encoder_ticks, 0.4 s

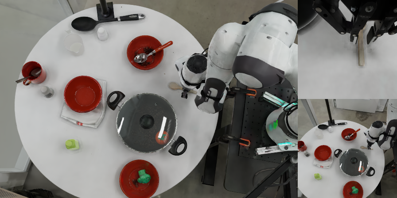R joints -18 43 -2 -143 -7 186 -4, 386 -120 28, -1 0 -100, -12 -99 0, 27. Camera 500 254 1437, 3 -21 -98, -98 -18 1
1849,2537,2031,422,1968,4162,1998,27

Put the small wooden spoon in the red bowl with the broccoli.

1851,2570,2031,451,1970,4169,1999,27
